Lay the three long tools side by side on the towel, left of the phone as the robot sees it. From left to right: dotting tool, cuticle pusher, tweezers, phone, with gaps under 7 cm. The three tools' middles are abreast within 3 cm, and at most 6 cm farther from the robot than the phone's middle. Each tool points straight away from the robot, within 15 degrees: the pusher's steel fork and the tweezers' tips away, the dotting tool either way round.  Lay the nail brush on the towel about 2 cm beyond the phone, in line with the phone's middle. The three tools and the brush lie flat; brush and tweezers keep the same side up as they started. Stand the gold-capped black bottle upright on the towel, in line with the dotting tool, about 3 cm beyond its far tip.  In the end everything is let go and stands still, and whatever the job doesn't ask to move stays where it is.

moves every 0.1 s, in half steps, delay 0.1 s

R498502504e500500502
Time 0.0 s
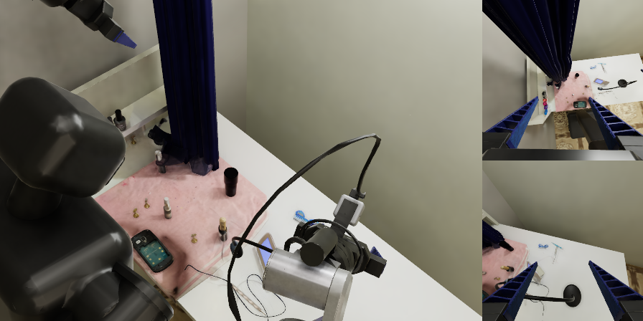C550 R551732396538559571588501452104e505732309 L442668472548581535559500419104e358643458

R496506517500498504500e505500508
R487512535503496510500e508500515
R481518552503494514500e512498523
R474526565504494516500e515498531
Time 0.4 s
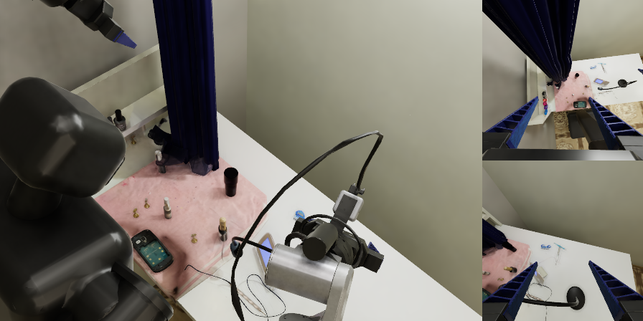C550 R549734402533560573588507454104e506732312 L442668472548581535559500419104e358643458

R468532578504492520500e516498539
R460538586500492522500e519494544
R453544591498492522500e523490550
R447550594496490521500e521488552
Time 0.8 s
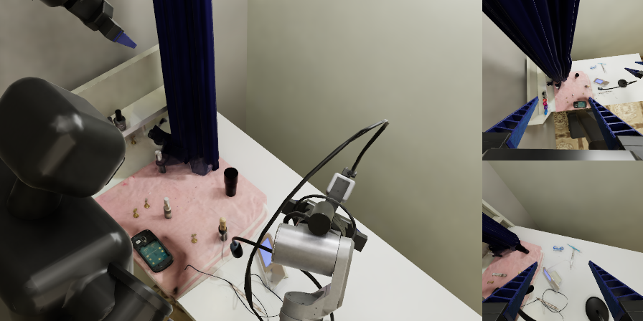C550 R541741419521563575589520459104e510730320 L442668472548581535559500419104e358643458

R443558592492492521500e520486556
R441564588490494521500e520482560
R440570582488494517500e518480560
R445576572483496514500e516476561
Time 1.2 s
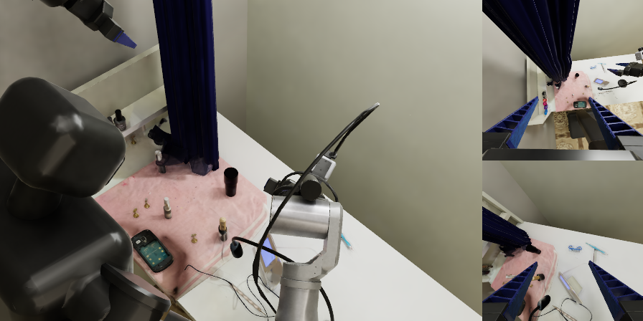C550 R531751435509569572587529461104e513728330 L442668472548581535559500419104e358643458

R452578561481498510500e516472561
R463580548481500506500e514470559
R474582537480502500500e512468555
R488580525479506496500e509466553
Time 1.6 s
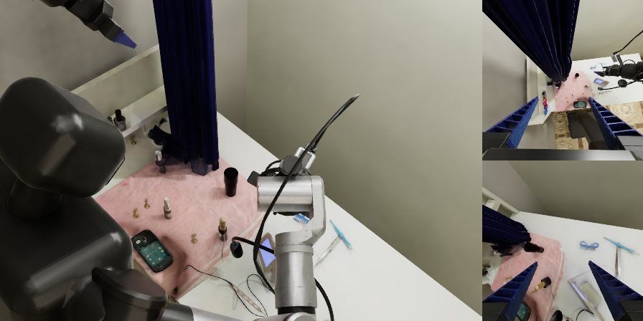C550 R521769447504579562586529457104e516721343 L442668472548581535559500419104e358643458

R504576516479508494500e507466552
R519568508481508490500e505466548
R532560501482508486500e502466542
R542550496484510483500e502468536
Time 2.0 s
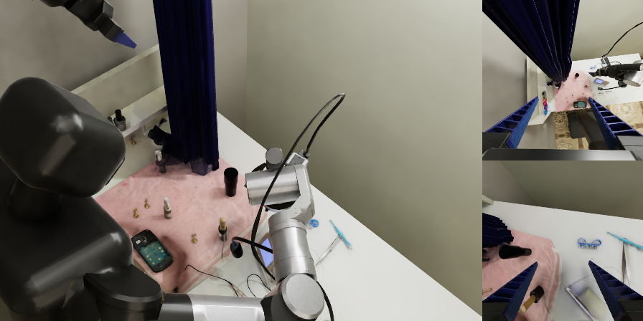C550 R524783450512586550584517449104e518715352 L442668472548581535559500419104e358643458

R550538493488510485500e501470532
R552528493490508485500e501472526
R553520491492508485500e500476522
R546512493495508486500e500480518
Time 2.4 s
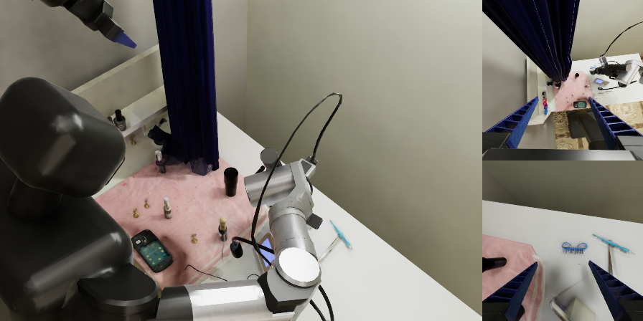C550 R533789448523587543583506444104e518710357 L442668472548581535559500419104e358643458

R534506495495506490500e499486512
R520502498497502494500e499492508
R508500499e500496502
hold
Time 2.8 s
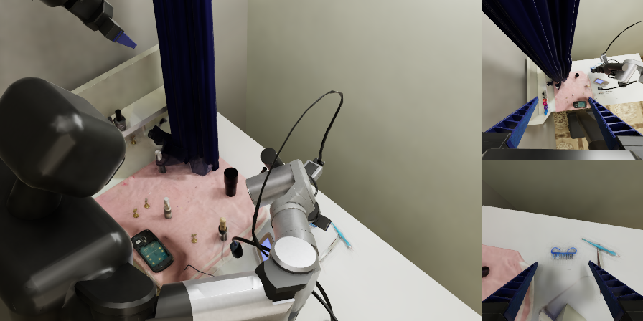C550 R538790448529587540581500442104e518707360 L442668472548581535559500419104e358643458

hold
hold
hold
R507518507500502500477
R511532513500504500477
